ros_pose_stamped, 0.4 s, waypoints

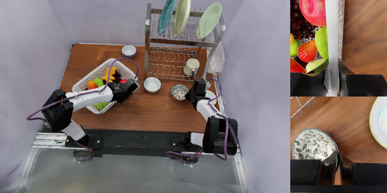R 307 -319 56, 66 -14 -74, -50 -81 -29, 6. L 265 123 89, 55 9 -83, -57 -69 -45, 12. Camera -158 -35 916, 46 0 -89, 3 -100 2
right_pose: {position: {x: 0.3067, y: -0.3194, z: 0.0563}, orientation: {x: -0.883, y: 0.301, z: -0.358, w: 0.044}}
right_gripper: {position: 0.0062}
left_pose: {position: {x: 0.2651, y: 0.1233, z: 0.0890}, orientation: {x: -0.884, y: 0.363, z: -0.249, w: 0.154}}
left_gripper: {position: 0.0123}

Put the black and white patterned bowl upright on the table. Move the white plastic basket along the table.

right_pose: {position: {x: 0.3072, y: -0.3132, z: 0.0561}, orientation: {x: -0.887, y: 0.289, z: -0.356, w: 0.060}}
right_gripper: {position: 0.0000}
left_pose: {position: {x: 0.2585, y: 0.1305, z: 0.0806}, orientation: {x: -0.887, y: 0.364, z: -0.234, w: 0.160}}
left_gripper: {position: 0.0000}
